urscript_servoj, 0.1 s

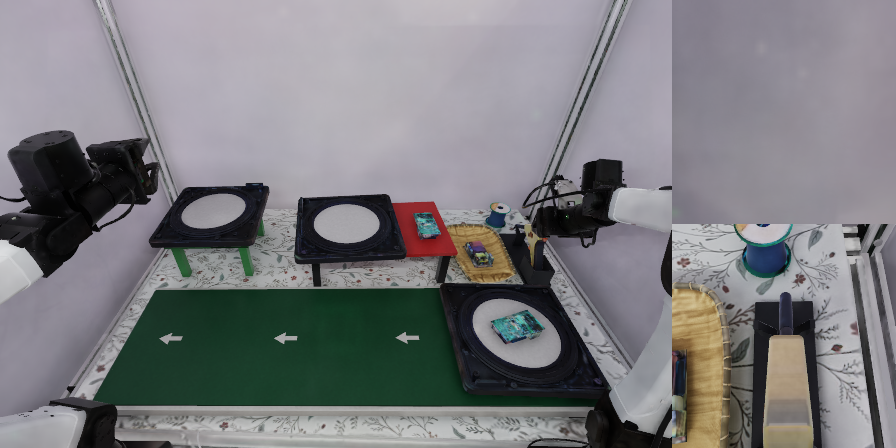R joints -14 101 72 -19 -8 -9, 465 -491 148, 68 -3 -73, -4 -100 0, 58. L joints -9 57 56 -1 -6 -91, 359 354 404, 100 -7 -2, 2 0 100, 41. Camera -200 -4 667, 80 3 -60, 2 -100 -2
servoj([-0.2516, 1.7596, 1.2530, -0.3314, -0.1432, -0.1597]) # right
rq_move(87) # right
servoj([-0.1556, 0.9993, 0.9841, -0.0097, -0.0962, -1.5821]) # left
rq_move(136) # left

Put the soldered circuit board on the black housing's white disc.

servoj([-0.2137, 1.6425, 1.2808, -0.4695, -0.1297, -0.1290]) # right
rq_move(88) # right
